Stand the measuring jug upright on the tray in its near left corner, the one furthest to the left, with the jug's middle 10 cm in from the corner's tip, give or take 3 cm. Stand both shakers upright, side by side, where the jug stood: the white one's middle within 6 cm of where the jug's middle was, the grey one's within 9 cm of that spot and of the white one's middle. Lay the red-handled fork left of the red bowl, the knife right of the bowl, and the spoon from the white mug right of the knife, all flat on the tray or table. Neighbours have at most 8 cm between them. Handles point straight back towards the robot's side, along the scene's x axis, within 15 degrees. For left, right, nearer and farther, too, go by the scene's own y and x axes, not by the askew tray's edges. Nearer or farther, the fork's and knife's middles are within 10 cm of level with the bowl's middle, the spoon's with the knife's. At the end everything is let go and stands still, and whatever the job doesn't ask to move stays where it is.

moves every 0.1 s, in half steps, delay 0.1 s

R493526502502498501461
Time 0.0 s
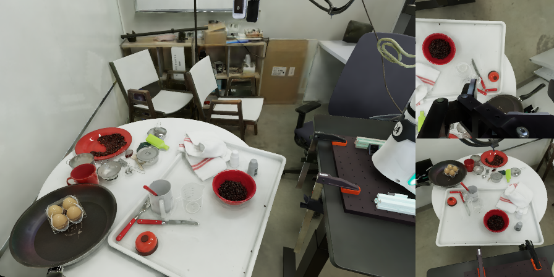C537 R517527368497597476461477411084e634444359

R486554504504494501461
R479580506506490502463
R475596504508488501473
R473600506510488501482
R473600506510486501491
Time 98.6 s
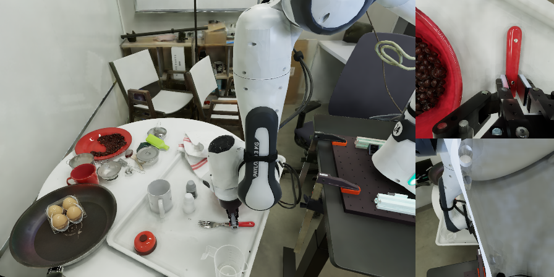C537 R522682370516599501504500400014e543512364

hold
hold
hold
R500500500500500500514
R500500500500500500513
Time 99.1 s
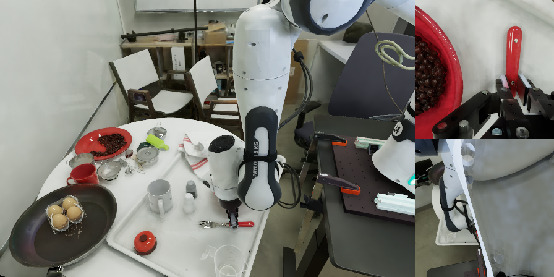C537 R522682370515599501504500400014e543513365

R500500500500500500513
R502500501500500500506
R502466501
R502434501
R502386501
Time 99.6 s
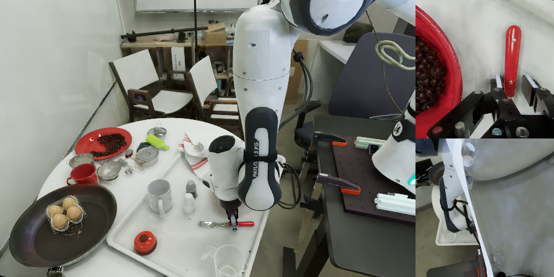C537 R522681370515599501504500400026e544509365

R506344502
R510318509
R520350511501500492500
R525348519501500490500
R524350535502500488500
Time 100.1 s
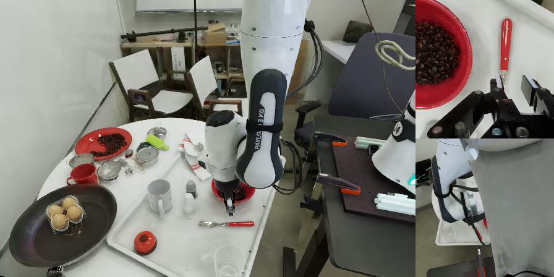C537 R518660371513599500504500400026e550492365

R520340549500498487500
R513332563500498487500
R516368547499500489500
R517368552499500489500
R516372554500500487500
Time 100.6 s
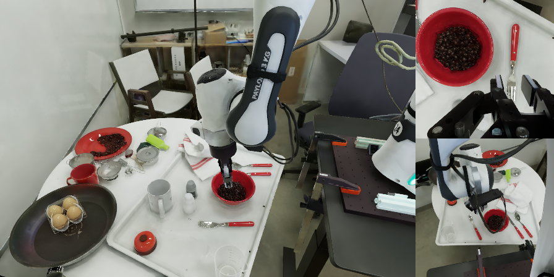C537 R515637380516599501504500400026e561474367

R511364561500500487500
R507364561499500489500
R504366558499500489500
R508402539499500491500
R513438519498500493500
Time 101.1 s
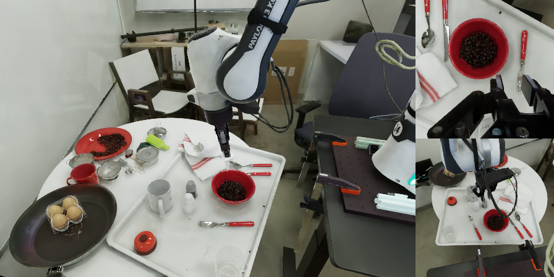C537 R514617392520598501504500400026e571464369

R516468503500500494500
R518484497500500494500
R518488497500500494500
R518488497500500494500
R513488498
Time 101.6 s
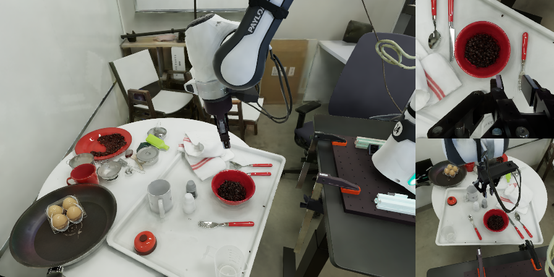C537 R515614392522598501505500400026e574461369

R509486499
R504488499
R503492499
R503496497
hold
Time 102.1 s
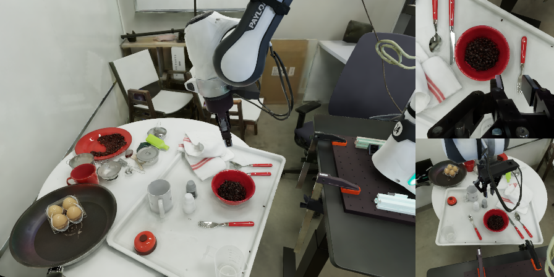C537 R515612392523597501505500400026e575461369

hold
hold
hold
hold
R497502501
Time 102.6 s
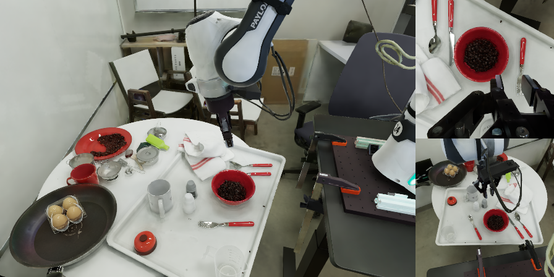C537 R516613392523597501504500400026e575460369

R497502501
R497502501
R497502501
R497502501
R497502501
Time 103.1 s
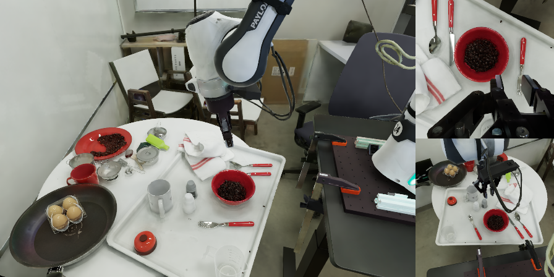C537 R516613392523597501504500400026e575460369

R496502501
R496502501
R496502501
R497502501
R496502501
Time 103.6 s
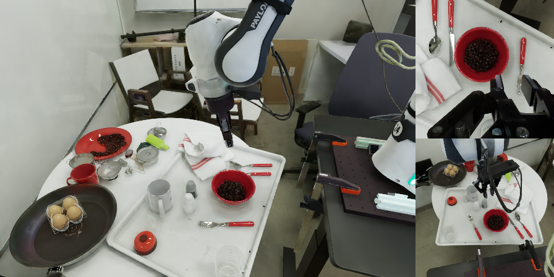C537 R516613392523597501504500400026e575460369

hold
hold
hold
hold
hold
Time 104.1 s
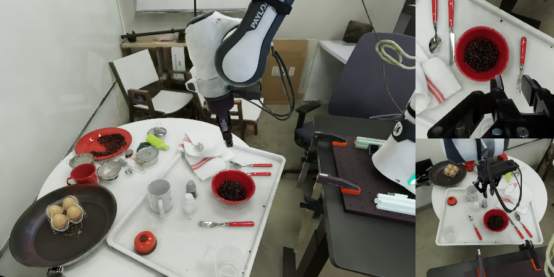C537 R516613392523597501504500400026e575460369

done
